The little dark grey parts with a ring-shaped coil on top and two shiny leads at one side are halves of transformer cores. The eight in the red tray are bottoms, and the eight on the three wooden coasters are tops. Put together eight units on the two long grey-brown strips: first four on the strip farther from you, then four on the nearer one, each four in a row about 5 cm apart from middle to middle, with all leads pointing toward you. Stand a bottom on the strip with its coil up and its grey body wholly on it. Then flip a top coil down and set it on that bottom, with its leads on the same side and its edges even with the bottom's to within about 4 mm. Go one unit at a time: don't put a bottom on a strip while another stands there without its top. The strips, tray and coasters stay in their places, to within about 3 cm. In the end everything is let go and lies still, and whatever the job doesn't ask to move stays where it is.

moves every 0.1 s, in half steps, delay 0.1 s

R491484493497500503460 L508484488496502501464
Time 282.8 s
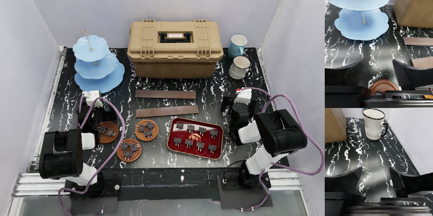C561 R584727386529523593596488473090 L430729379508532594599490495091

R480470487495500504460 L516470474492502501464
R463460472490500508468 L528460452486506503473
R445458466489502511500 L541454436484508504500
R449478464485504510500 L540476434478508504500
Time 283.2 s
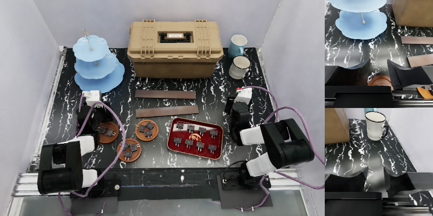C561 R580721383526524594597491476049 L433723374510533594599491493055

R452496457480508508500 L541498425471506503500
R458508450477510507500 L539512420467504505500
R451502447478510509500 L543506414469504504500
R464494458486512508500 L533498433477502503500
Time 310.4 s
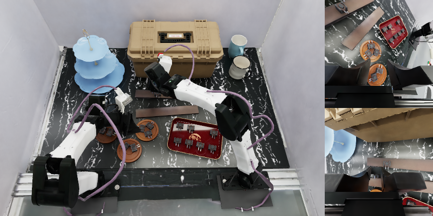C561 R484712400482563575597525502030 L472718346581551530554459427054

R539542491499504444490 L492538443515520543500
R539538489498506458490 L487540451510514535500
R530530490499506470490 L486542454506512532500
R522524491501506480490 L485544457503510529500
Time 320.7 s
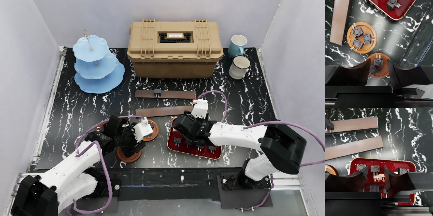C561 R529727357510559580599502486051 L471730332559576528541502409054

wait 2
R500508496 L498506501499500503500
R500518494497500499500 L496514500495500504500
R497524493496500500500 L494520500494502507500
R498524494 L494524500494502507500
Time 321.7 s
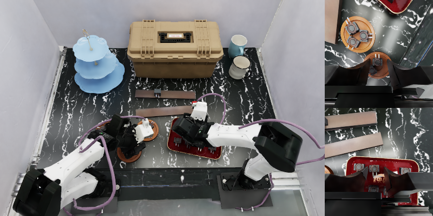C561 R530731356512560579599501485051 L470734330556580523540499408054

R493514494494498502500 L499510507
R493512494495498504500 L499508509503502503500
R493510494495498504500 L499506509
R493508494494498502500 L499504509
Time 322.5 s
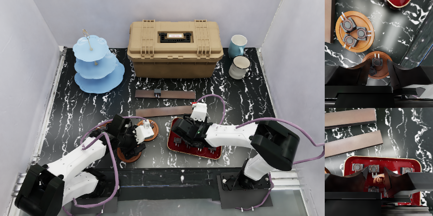C561 R530733356513560579599500484051 L469736330554581522539498408054

R491504495494498502500 L501500508
R492500497 L502500506
R495498498
R496498500
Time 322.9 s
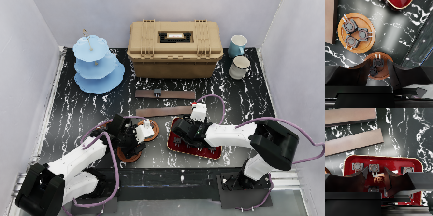C561 R529734355512562578599501484051 L470736331554581523539500408054

R496496501
R496496501
R499496503
hold
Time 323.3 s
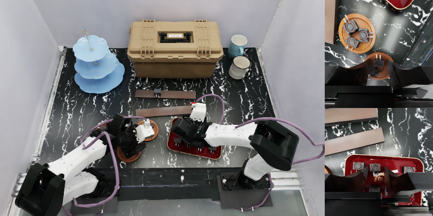C561 R529734355511563577599501485051 L470736331554581523539500408054

hold
hold
R501498502502500499469 L499500498498500501466
R501498502502500499469 L497500499498500501466
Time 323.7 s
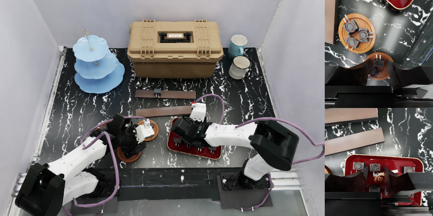C561 R529734355511563577599501485044 L470736331554581523539500408046

R501498502502500499477 L499500498500500500474
R503500501500500500490 L499498498500500500490
R503500501500500500490 L499498498500500500490
R503500501500500500490 L500498500500500500490
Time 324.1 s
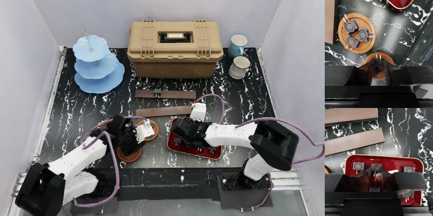C561 R529734355511563577599501485031 L470736331554581523539500408031

R501484502504498500490 L503484501503498497490
R501466504507496501490 L507472501505498491490
R502454506509496501490 L508460503509496490490
R502442506511496500490 L510452504510496487490
R503446503508496499490 L512454502506496489490
R503450503507498495490 L510456503503496492490
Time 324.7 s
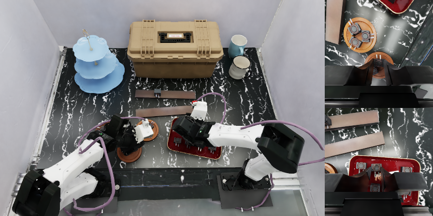C561 R528728356508561579599504486031 L470732331557578527540503408031

R499452513505498496490 L514454507506496489490
R492452523504498494490 L519448514514498486490
R480454547505496496490 L524440523524498480490
R472460565502496495490 L530434527533498474490
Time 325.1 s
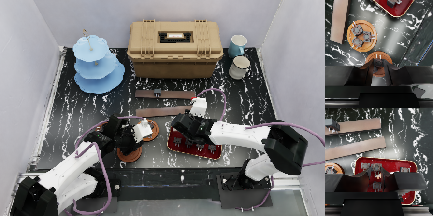C561 R525721358507560580599505488031 L470729332558575530541505409031

R479476560501496493490 L530444527529500475490
R469488562498494494490 L531448529531500475490
R461490565499492496490 L530452527527500476490
R451486576500492500490 L533450528529500475490
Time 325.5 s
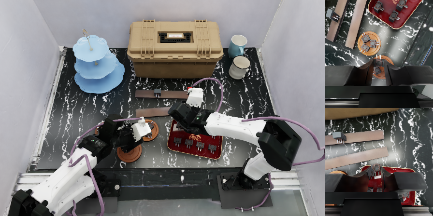C561 R522719367509560580599501488031 L473723335564565540542514410031

R446484584501492502490 L536440531534500473490
R448486585501490502490 L537436533536500471490
R447486584499490503490 L533436534534498473490
R446488584499490503490 L531434535536496472490
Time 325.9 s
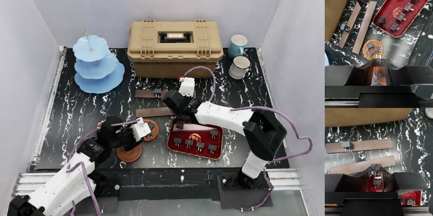C561 R515717379508560579599501489031 L477717338570553547543522412031

R444490585501490502490 L534430536538496472490
R447492582501490502490 L531432535538498472490
R450498580498490501490 L533422539541496468490
R453500581498490501490 L534414542544496465490
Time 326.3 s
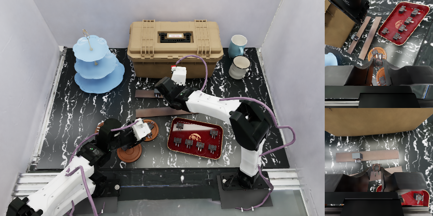C561 R507716392505560580600502492031 L480712342574540554545530416031

R464500562498492501490 L531422535537496470490
R475516545497492499490 L532414537543498468490
R482528531497494497490 L533408539544498465490
R486540525497494499490 L536404542550498463490
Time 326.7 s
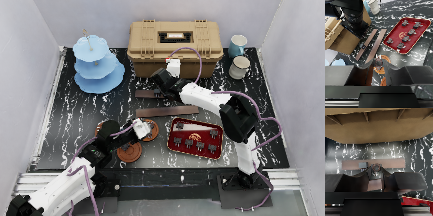C561 R502717400504560580600502494031 L484704346578522559549538422031

R490546517 L536396542553496459490
R494540513 L537390539556496458490
R496532512 L532386537556496458490
R497530510 L522390528550496463490
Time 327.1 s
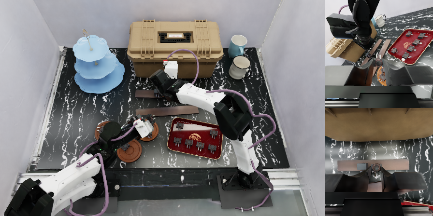C561 R501723401504561579600501495031 L490699351580504560553545428031

R499532509 L516388524550496463490
R500530506 L511398517546498464490
R500528506498498501490 L512412513543498468490
R500526506 L507426508536498472490
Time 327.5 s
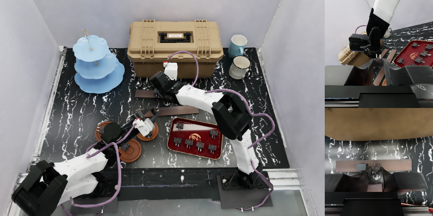C561 R501725401503561579600501495031 L493691356579486560559549435031

R500528504 L503426503535498475490
R500528504 L500428500533498476490
R500526504499500503490 L500438500530498477490
R500528504 L499450498523498482490
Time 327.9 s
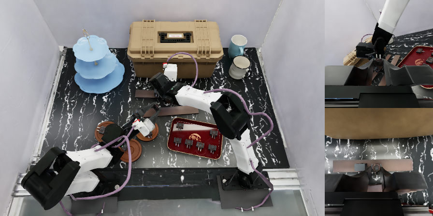C561 R501727401504562578600500495031 L494686357577474558562551441031

R501530504 L496456495518498486490
R500526504 L495460493514498488490
R500520504 L494466496511498489490
R500516504 L496470495510498492490
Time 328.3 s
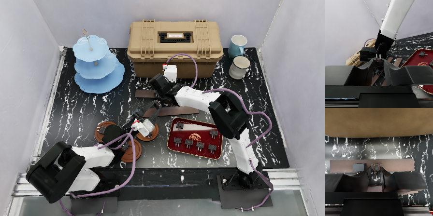C561 R501730401504562578600499495031 L494684357576469557563552443031

R500514504 L496474495508498493490
R500514504 L497478497506498493490
R501514502 L497482497506498493490
R501510502 L496486500505498496490
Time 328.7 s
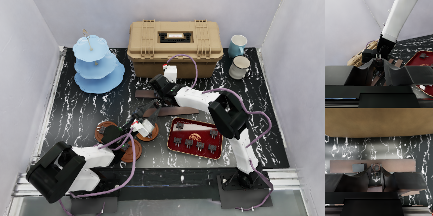C561 R501731401504562578600500495031 L494681357575466556565552444031

R501504502 L497492499
hold
hold
hold
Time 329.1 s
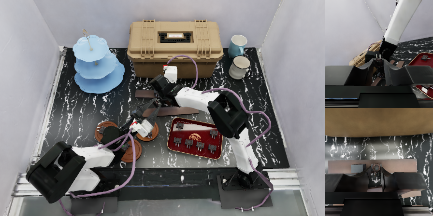C561 R501732402503562578600501495031 L494680356574464556566552446031

hold
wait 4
R500498500498500501517
R502498499498500501517
R500498500498500501515
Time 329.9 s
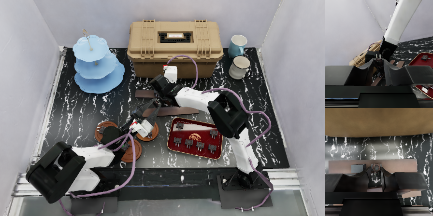C561 R501732402503562578600501495045 L494680356574464556566552446031

hold
hold
hold
hold
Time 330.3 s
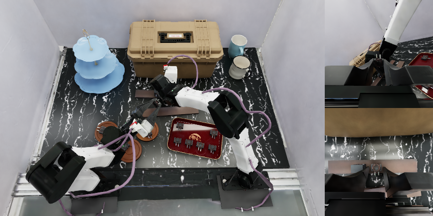C561 R501732401503563578600501495047 L494680356574464556566552446031

R499474503503500501500
R498452505507498501500
R498434505507498501500
R499416507507498501500
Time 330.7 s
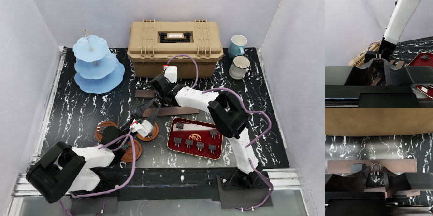C561 R501732401503564577600500495047 L494680356575464556566552446031

R498406505508498503500
R498402505508498503500
R502416499500498506500
R501432493493498509500
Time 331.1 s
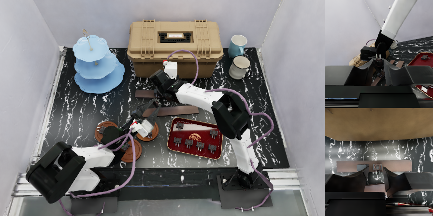C561 R500722402502563578600502496047 L494680356575464556566552446031

R501444482479498517513
R498448473469500525513
R493446462461500531509
R490446452456500535500
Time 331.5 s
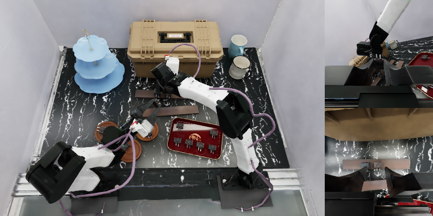C561 R500717401497571570599509495059 L494680356575464556566552446031

R488450442452498536500
R488456438450498537500
R487456436448498538500
R487456434448498538500
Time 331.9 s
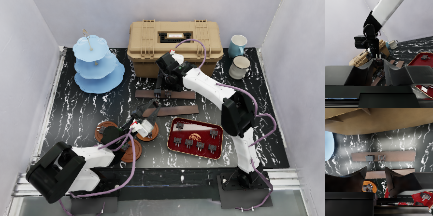C561 R499712397485584553597524490059 L494680356575464556566552446031

R485456435448498538500
R482460434448498536500
R482464434448496536500
R481466437446496537500
